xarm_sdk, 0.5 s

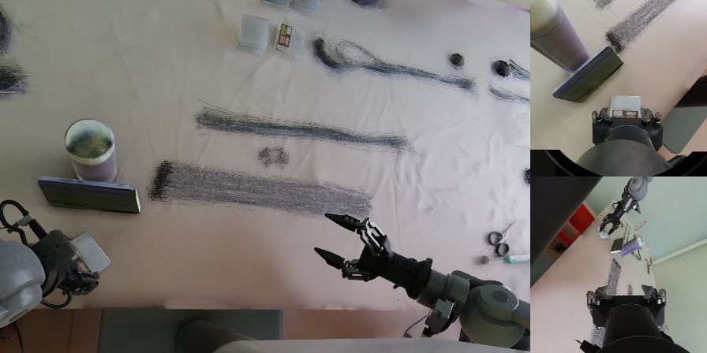R 241 -114 167, 45 77 -45, 60 12 79, 89. L 191 301 15, 21 -23 -95, -73 -68 0, 76. Camera 133 218 850, 27 -29 -92, 1 -95 31
right.set_servo_cartesian([240.7, -114.2, 167.0, 119.8, -24.0, 136.6])
right.set_gripper_position(846)
left.set_servo_cartesian([190.8, 300.7, 14.6, 179.7, -18.1, -47.0])
left.set_gripper_position(719)

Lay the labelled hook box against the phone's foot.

right.set_servo_cartesian([240.5, -114.1, 167.0, 119.8, -23.9, 136.6])
right.set_gripper_position(850)
left.set_servo_cartesian([196.3, 301.2, 33.8, 179.9, -18.3, -40.2])
left.set_gripper_position(330)
